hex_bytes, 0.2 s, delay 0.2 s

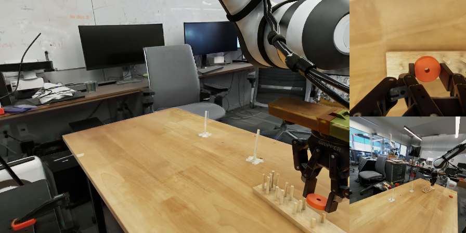R 240 280 348, -12 99 -4, -39 -2 92, 36. Camera 357, -2 31 95, 100 7 0

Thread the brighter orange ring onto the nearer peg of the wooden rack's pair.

7FD80281C800800800FEE
